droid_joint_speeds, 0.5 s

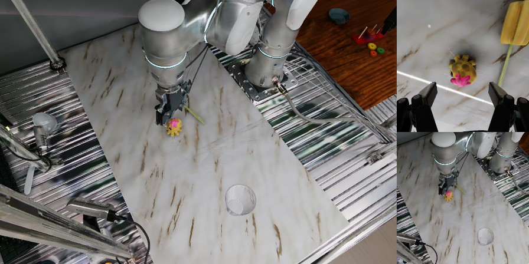R joints 12 -14 10 133 -4 57 92, 453 63 96, 0 0 -100, -92 -38 0, 76. Camera 613 510 896, -24 -39 -89, -88 47 3

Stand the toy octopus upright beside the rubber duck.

[0.02, -0.13, -0.04, 0.04, -0.05, 0.17, 0.03, 0.20]
